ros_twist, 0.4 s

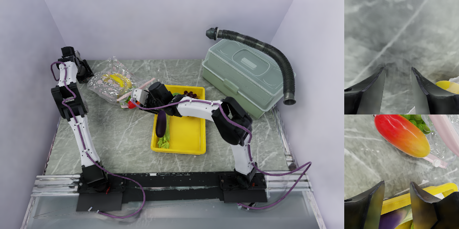R 359 108 90, 47 63 -62, 87 -23 43, 38. L 576 453 25, 53 0 -85, 40 -88 25, 40. Camera -206 22 942, 51 -2 -86, -2 -100 1

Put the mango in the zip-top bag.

right_twist: {linear: {x: 0.015, y: 0.017, z: -0.021}, angular: {x: 0.44, y: 0.32, z: -0.35}}
right_gripper: {position: 0.038}
left_twist: {linear: {x: 0.000, y: 0.000, z: 0.001}, angular: {x: 0.00, y: 0.00, z: 0.00}}
left_gripper: {position: 0.040}
